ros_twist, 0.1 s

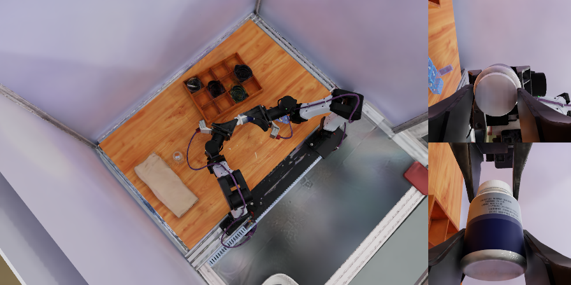R 304 -25 183, 34 94 -2, 7 0 100, 49. L 327 34 182, 40 -92 -1, 2 0 100, 38. Camera 90 399 1467, 17 -17 -97, -68 -73 1

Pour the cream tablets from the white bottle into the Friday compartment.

right_twist: {linear: {x: 0.002, y: 0.004, z: -0.028}, angular: {x: -0.03, y: 0.06, z: 0.00}}
right_gripper: {position: 0.036}
left_twist: {linear: {x: 0.000, y: 0.000, z: 0.000}, angular: {x: 0.00, y: 0.00, z: 0.00}}
left_gripper: {position: 0.026}
